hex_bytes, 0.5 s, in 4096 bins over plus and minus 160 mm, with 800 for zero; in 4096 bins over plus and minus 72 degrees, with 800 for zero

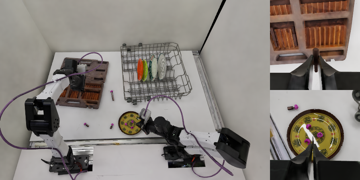R 33 912 336, -80 37 46, 50 0 87, 2. L -307 873 537, 10 91 40, 99 -5 -12, 11. Camera 984, 2 85 53, 100 -2 0

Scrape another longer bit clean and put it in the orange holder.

8077F67FF8067FF7F9FFF7EE5849BE8097FD7DEFFF
